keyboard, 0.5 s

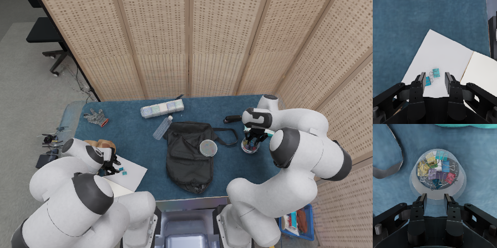R 397 1067 499, -5 95 -32, 99 1 -12, 31. L -382 1046 341, 34 94 2, 5 0 -100, 34. Camera 1160, 0 86 51, 100 0 0

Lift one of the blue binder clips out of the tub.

R> d1 w2 k1 x1
